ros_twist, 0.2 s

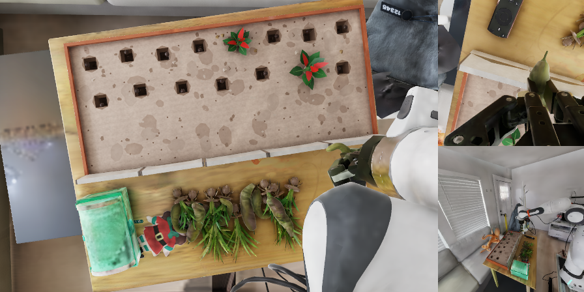R 542 -139 146, -4 1 -100, -43 90 3, 13. Camera 602 102 777, -6 -5 -100, 0 -100 5

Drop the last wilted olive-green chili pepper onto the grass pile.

twist: {linear: {x: -0.097, y: 0.042, z: -0.012}, angular: {x: -0.01, y: 0.02, z: -0.21}}
gripper: {position: 0.000}
